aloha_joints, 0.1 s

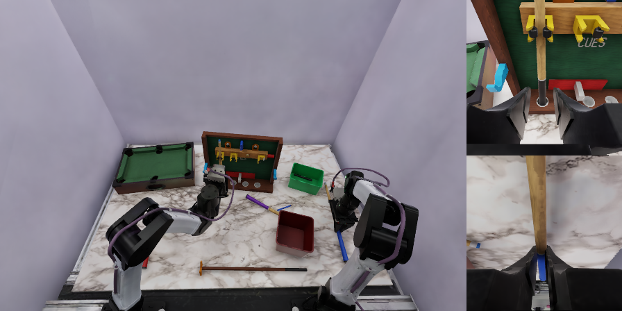R joints -24 105 69 -52 0 -21, 266 -435 27, 3 -1 -100, -6 -100 1, 14. L joints -41 114 53 60 -34 -1, 453 38 136, 99 -13 0, -13 -99 0, 32. Camera -96 -5 840, 68 -2 -73, -2 -100 1
[-0.714, 1.981, 0.931, 1.054, -0.590, -0.013, 0.36, -0.421, 1.837, 1.203, -0.903, 0.000, -0.365, 0.15]

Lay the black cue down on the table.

[-0.714, 1.981, 0.931, 1.054, -0.590, -0.013, 0.37, -0.417, 1.838, 1.169, -0.910, 0.009, -0.360, 0.00]
